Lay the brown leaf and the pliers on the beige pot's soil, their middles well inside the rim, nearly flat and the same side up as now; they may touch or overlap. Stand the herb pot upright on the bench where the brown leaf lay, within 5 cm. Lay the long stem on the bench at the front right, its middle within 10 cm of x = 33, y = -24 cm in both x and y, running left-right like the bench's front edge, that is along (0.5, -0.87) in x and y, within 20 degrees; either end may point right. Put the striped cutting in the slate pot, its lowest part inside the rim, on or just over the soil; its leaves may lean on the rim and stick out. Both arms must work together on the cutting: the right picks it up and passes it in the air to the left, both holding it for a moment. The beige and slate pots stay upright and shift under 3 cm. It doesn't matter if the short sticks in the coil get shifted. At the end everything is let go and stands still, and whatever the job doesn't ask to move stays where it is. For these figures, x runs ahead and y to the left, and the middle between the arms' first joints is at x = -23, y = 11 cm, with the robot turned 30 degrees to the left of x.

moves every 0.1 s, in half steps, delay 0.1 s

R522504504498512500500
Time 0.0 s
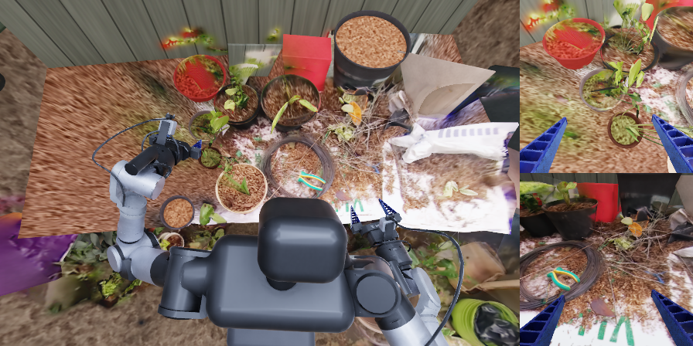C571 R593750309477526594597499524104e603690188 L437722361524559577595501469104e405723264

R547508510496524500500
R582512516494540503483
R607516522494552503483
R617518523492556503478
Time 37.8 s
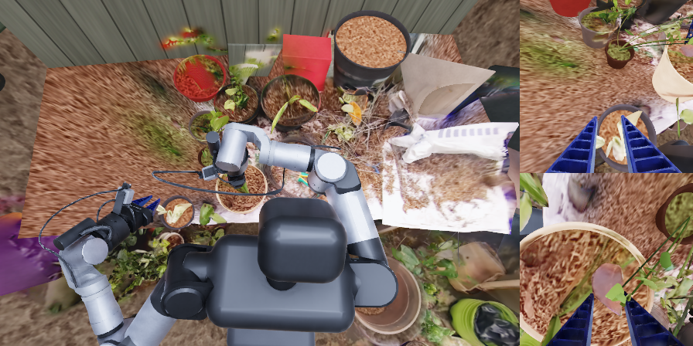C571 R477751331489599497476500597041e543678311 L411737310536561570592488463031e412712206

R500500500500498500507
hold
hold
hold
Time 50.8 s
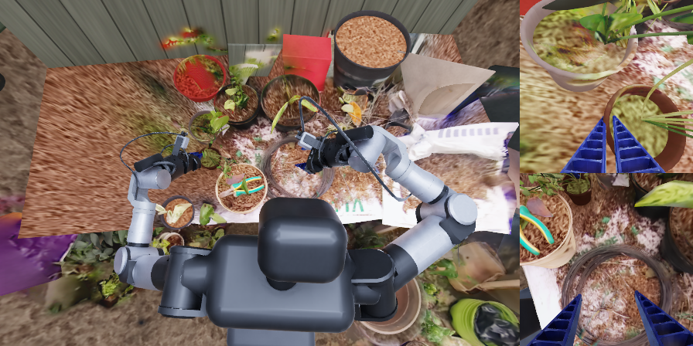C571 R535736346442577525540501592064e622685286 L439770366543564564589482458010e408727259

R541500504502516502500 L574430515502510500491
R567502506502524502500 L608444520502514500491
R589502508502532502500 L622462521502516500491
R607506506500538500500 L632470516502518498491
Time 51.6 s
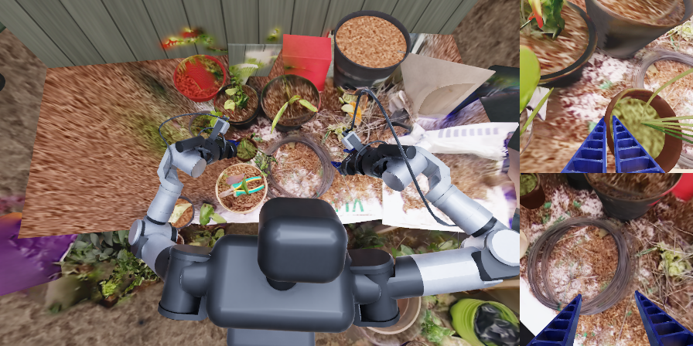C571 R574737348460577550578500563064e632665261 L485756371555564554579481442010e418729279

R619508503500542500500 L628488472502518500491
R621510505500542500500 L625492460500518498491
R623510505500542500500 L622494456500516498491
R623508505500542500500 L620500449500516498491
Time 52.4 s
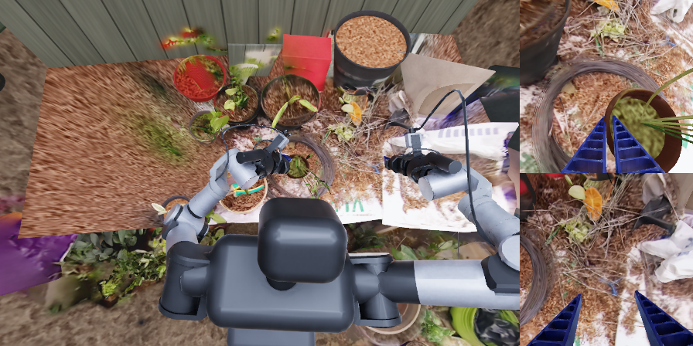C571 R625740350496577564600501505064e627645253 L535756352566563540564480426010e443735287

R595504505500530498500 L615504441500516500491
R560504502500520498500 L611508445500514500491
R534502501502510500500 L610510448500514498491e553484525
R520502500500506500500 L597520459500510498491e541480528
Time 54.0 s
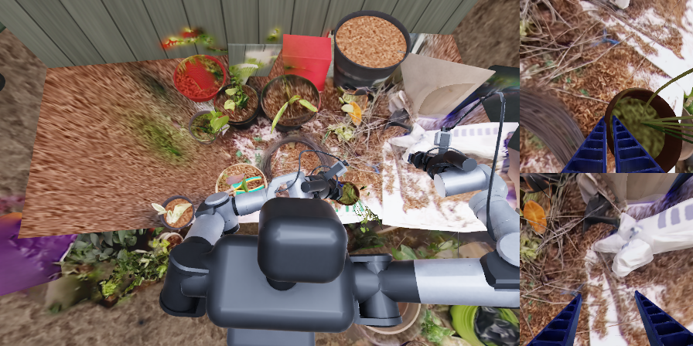C571 R643741351511577563599500483064e628647254 L581773333572563530553479418010e469730294

hold
L500500500500500500517
L500500500500500500517
L500500500500500500512e495488514
Le495488514
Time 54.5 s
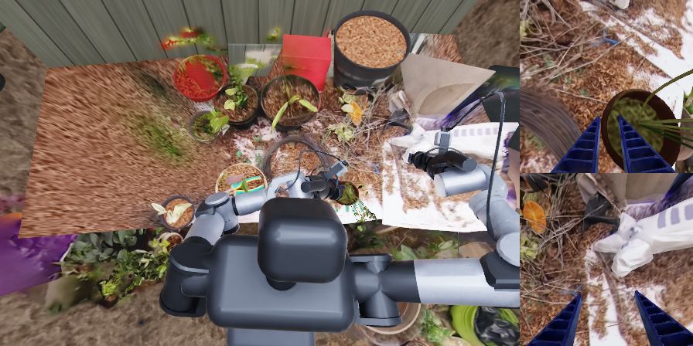C571 R643741351511577563599500483064e628647254 L581773333572563530553478418025e468729295

L490482497
L481462492
L468434485
L458418480e453466539
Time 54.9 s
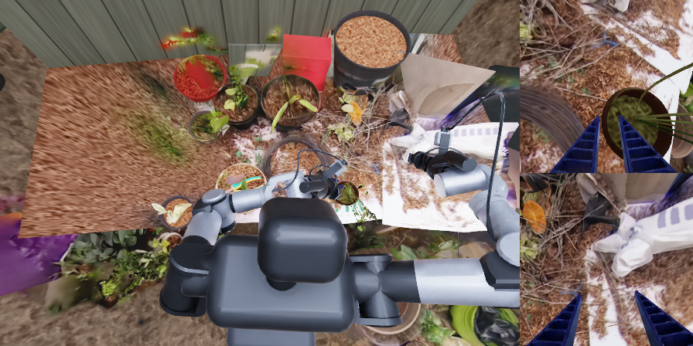C571 R643741351511577563599500483064e628647254 L577766332571564530553479418025e464727298

L460414480e454460542
L460422480
L472444483
L483464490
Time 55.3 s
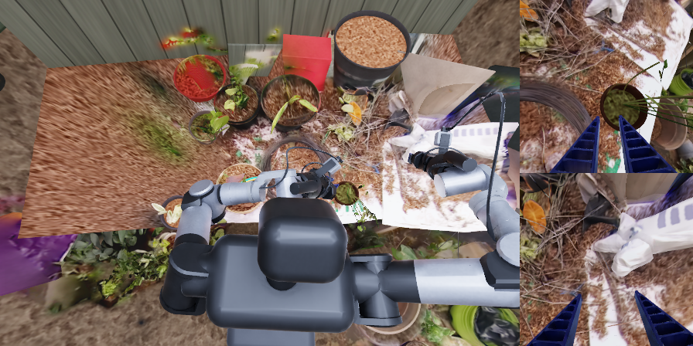C571 R643741351511577563599500483064e628647254 L569751329572563530553479418025e457722303

L491484493
L498494498e493486511
hold
hold
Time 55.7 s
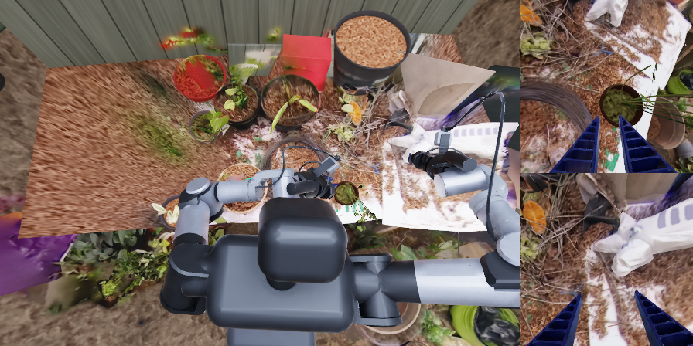C571 R643741351511577563599500483064e628647254 L568748328572563530553479418025e456721304

L500504496
L500502496
hold
hold
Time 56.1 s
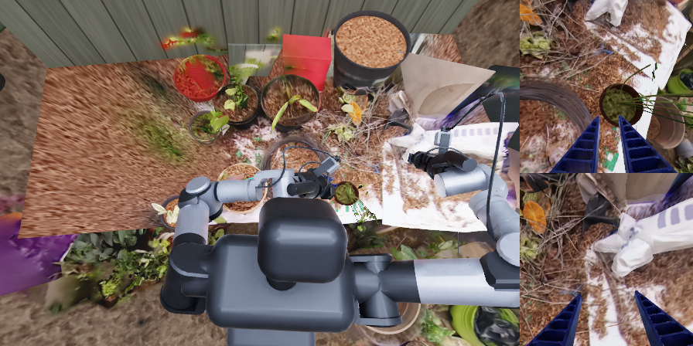C571 R643741351511577563599500483064e628647254 L567749328572563530553479418025e456720305

hold
hold
hold
hold
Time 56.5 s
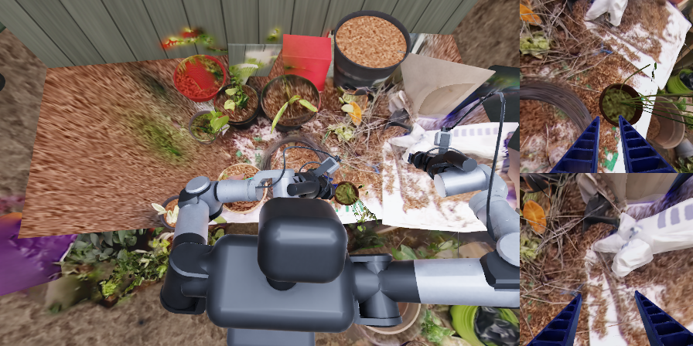C571 R643741351511577563599500483064e628647254 L567749328572563530553479418025e456720305

hold
hold
hold
hold
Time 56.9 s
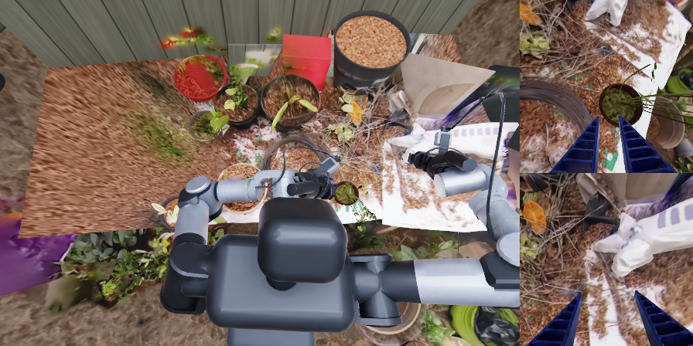C571 R643741351511577563599500483064e628647254 L567749328572563530553479418025e456720305

hold
hold
hold
hold
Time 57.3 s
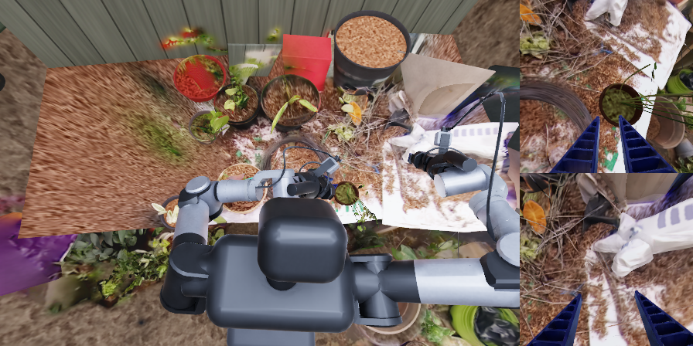C571 R643741351511577563599500483064e628647254 L567749328572563530553479418025e456720305

done
